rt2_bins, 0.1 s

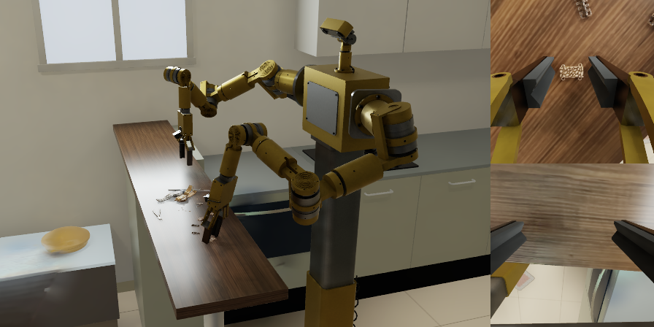R 433 -454 44, 2 1 -100, 5 -100 -1, 91. L 513 178 16, 17 -22 -96, -78 -62 0, 39. Camera 946 1674 835, -33 -88 -34, -94 35 0

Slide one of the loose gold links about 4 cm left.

0 128 128 128 128 128 128 0 128 128 128 128 128 128 149
